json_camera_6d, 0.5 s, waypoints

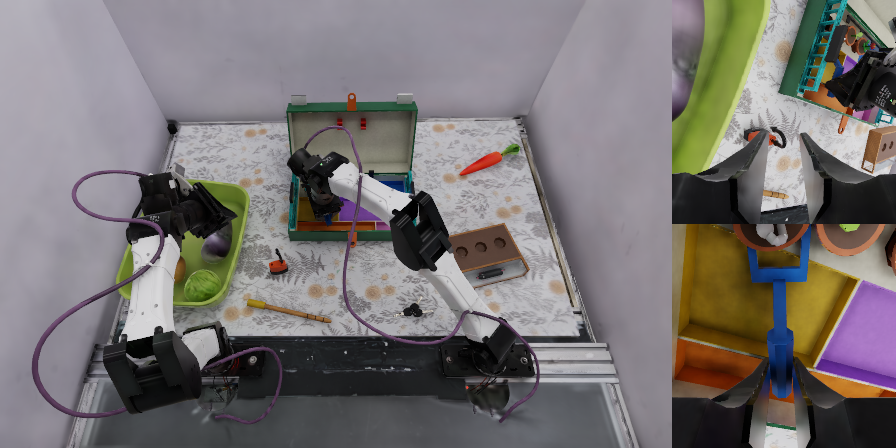R -27 -25 1099, -5 19 98, 94 -31 11, 16. L -251 -16 927, 26 -24 93, 73 -58 -36, 27. Camera 972, -3 -51 -86
{"right": {"position": [-0.027, -0.025, 1.099], "rotation": [-0.326, -0.930, 0.167, 0.944, -0.312, 0.108], "gripper": 0.016}, "left": {"position": [-0.251, -0.016, 0.927], "rotation": [-0.626, -0.780, -0.028, 0.735, -0.577, -0.356], "gripper": 0.027}}

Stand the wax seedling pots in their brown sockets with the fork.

{"right": {"position": [-0.032, -0.020, 1.056], "rotation": [-0.265, -0.952, 0.152, 0.962, -0.250, 0.111], "gripper": 0.000}, "left": {"position": [-0.251, -0.016, 0.927], "rotation": [-0.627, -0.779, -0.028, 0.734, -0.578, -0.356], "gripper": 0.027}}
